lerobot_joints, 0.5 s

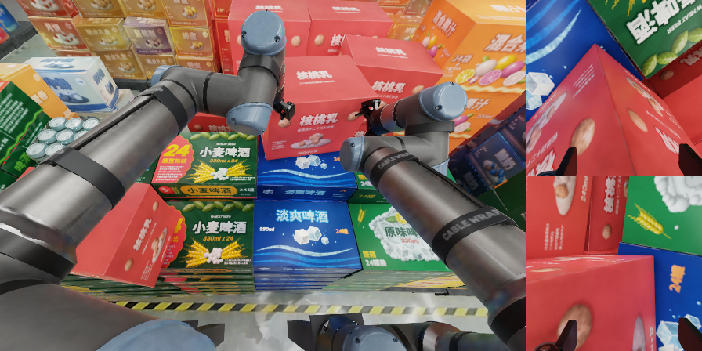R joints -90 -92 -114 -27 93 86, 609 -371 1178, 60 5 -80, -79 -7 -60, 87. L joints -106 -101 -88 -52 90 -156, 623 -67 1248, 47 -13 -87, 59 78 21, 87. Camera 90 -10 1671, 56 -4 -83, -4 -100 2
{"right_j1.pos": -90.0, "right_j2.pos": -91.8, "right_j3.pos": -113.7, "right_j4.pos": -27.3, "right_j5.pos": 93.0, "right_j6.pos": 85.5, "right_grip.pos": 100, "left_j1.pos": -106.2, "left_j2.pos": -101.3, "left_j3.pos": -87.7, "left_j4.pos": -51.8, "left_j5.pos": 90.5, "left_j6.pos": -156.1, "left_grip.pos": 99}

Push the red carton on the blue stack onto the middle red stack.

{"right_j1.pos": -90.0, "right_j2.pos": -91.8, "right_j3.pos": -113.7, "right_j4.pos": -27.3, "right_j5.pos": 93.0, "right_j6.pos": 85.5, "right_grip.pos": 100, "left_j1.pos": -107.0, "left_j2.pos": -104.6, "left_j3.pos": -84.1, "left_j4.pos": -52.4, "left_j5.pos": 90.8, "left_j6.pos": -156.9, "left_grip.pos": 90}
